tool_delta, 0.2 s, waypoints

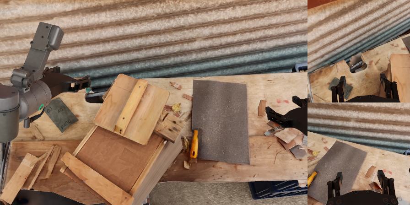R 331 698 308, -28 58 76, 93 -3 36, 72. L -195 617 351, 21 70 68, 95 0 -30, 72. Camera 912, 0 91 41, 100 0 0

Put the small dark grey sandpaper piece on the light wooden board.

L496478505502497497501
